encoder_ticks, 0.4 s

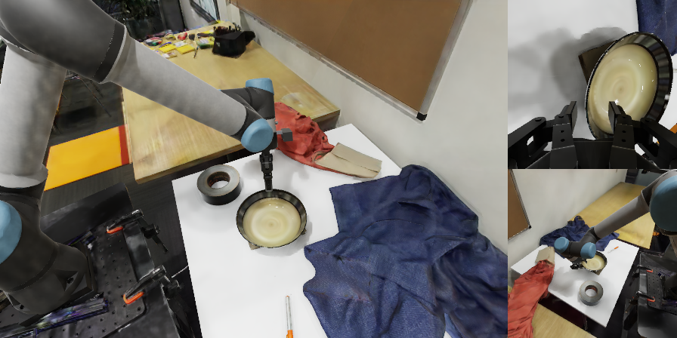R joints -184 -49 97 -124 -117 29, 583 -20 92, -25 -43 -87, -43 -75 50, 38. Camera 308 -492 711, 31 63 -71, 84 -53 -10
-49,1489,3152,642,720,2379,38

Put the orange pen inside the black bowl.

-47,1451,3144,686,721,2381,38
